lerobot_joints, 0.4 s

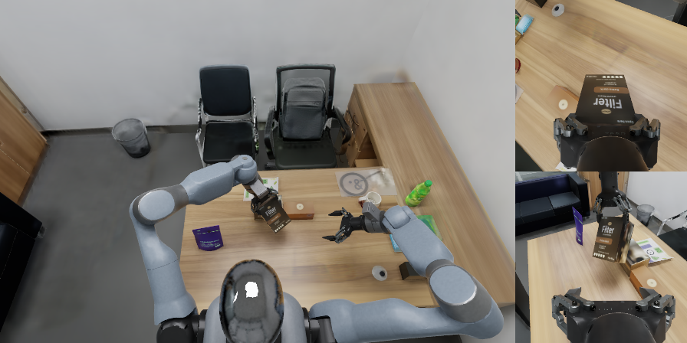R joints -60 -45 2 110 89 14 -54, 375 -286 286, 25 66 -71, 93 -38 -3, 102. L joints 118 75 -85 -82 -46 -10 59, 486 -68 232, -6 -33 -94, -55 79 -25, 88. Camera -89 -14 1349, 57 0 -82, -1 -100 -1
{"right_j1.pos": -60.4, "right_j2.pos": -45.3, "right_j3.pos": 2.0, "right_j4.pos": 110.1, "right_j5.pos": 89.0, "right_j6.pos": 13.8, "right_j7.pos": -53.9, "right_grip.pos": 99, "left_j1.pos": 117.9, "left_j2.pos": 75.2, "left_j3.pos": -84.8, "left_j4.pos": -81.7, "left_j5.pos": -45.8, "left_j6.pos": -9.9, "left_j7.pos": 59.2, "left_grip.pos": 86}

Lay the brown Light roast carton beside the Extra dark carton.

{"right_j1.pos": -60.4, "right_j2.pos": -45.3, "right_j3.pos": 2.0, "right_j4.pos": 110.1, "right_j5.pos": 89.0, "right_j6.pos": 13.8, "right_j7.pos": -53.9, "right_grip.pos": 100, "left_j1.pos": 115.0, "left_j2.pos": 75.2, "left_j3.pos": -83.9, "left_j4.pos": -83.5, "left_j5.pos": -41.1, "left_j6.pos": -10.8, "left_j7.pos": 58.8, "left_grip.pos": 47}
